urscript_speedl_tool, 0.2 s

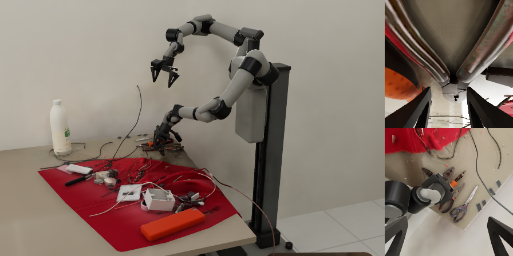R -150 460 1914, -28 95 -13, -83 -17 52, 89. L -193 798 1924, -48 88 -4, 18 5 -98, 39. Camera 820, 0 34 94, 100 0 0

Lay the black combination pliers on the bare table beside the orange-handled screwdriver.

speedl(in_tool([0.000, 0.000, 0.000, 0.00, 0.00, 0.00]), a=5) # right
rq_move(2) # right
speedl(in_tool([-0.002, -0.006, -0.005, 0.00, 0.00, -0.01]), a=5) # left
rq_move(126) # left
